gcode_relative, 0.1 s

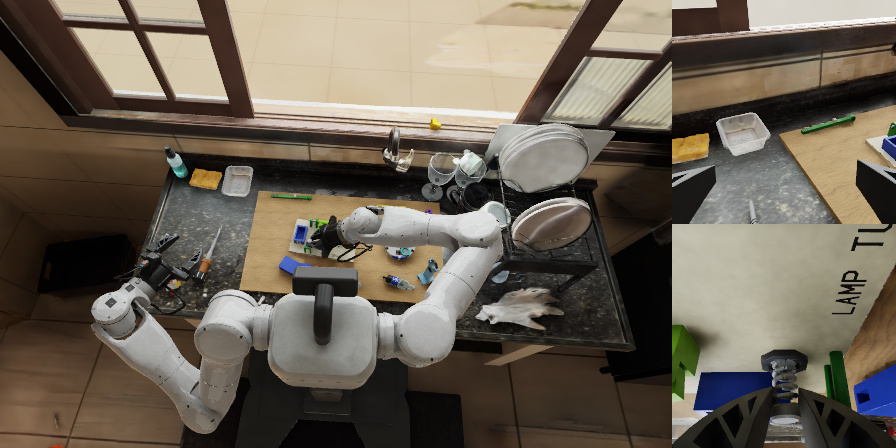R 364 77 59, 8 69 -72, -99 13 1, 15. L 256 412 215, 88 -38 -28, -39 -92 -1, 90. Camera -178 -25 1209, 47 2 -88, 6 -100 1

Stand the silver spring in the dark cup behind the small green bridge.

T1 G91 G1 X0.4 Y0.1 Z-1.7 A-0.2 B-0.1 C0.0 S0.0
